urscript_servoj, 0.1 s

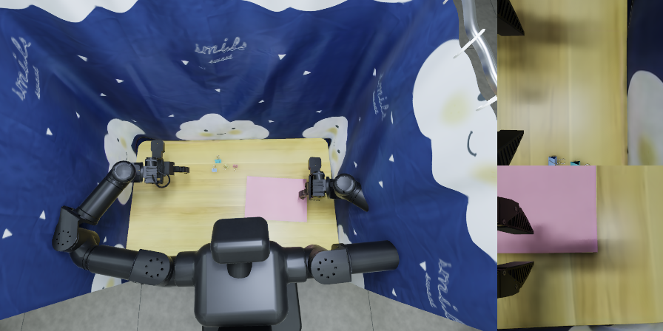R joints -102 -90 120 -134 -153 33 -69, 259 -309 78, -1 0 -100, -12 -99 0, 36. L joints -83 78 -84 -113 147 54 64, 409 300 122, 21 -1 -98, -7 -100 0, 108. Camera 58 -39 1273, 29 0 -96, -6 -100 -1
servoj([-1.7858, -1.5766, 2.0884, -2.3331, -2.6618, 0.5841, -1.2047]) # right
rq_move(169) # right
servoj([-1.4514, 1.3637, -1.4652, -1.9741, 2.5638, 0.9342, 1.1201]) # left
rq_move(0) # left

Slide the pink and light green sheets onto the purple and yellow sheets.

servoj([-1.8213, -1.5725, 2.0502, -2.3196, -2.7327, 0.6123, -1.2504]) # right
rq_move(97) # right
rq_move(1) # left
